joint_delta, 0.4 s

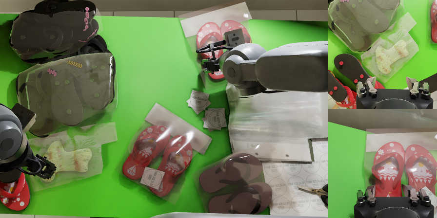R joints 29 64 -114 89 132 -3 26, 532 -126 16, 39 12 -91, 32 -95 1, 63. L joints 102 43 -27 -134 -121 29 -24, 210 296 165, -3 2 -100, -47 -88 0, 71. Camera 120 7 1086, 24 1 -97, 3 -100 0

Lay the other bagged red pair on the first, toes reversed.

R500501501499500500500456 L500500500500500500500501
